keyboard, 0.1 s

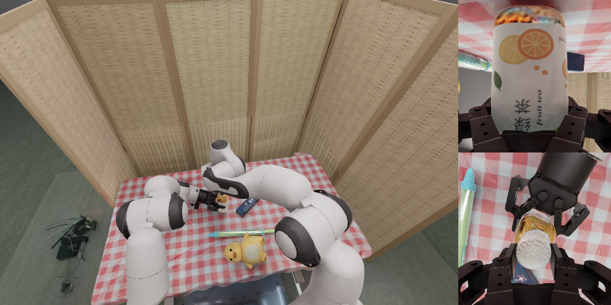R -53 909 604, -2 100 1, -30 -2 96, 33. L -40 1049 607, 95 30 -10, 11 0 99, 52. Camera 1131, -1 72 69, 100 1 0

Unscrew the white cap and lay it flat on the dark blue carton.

R> r1 q1 x33 L> x40
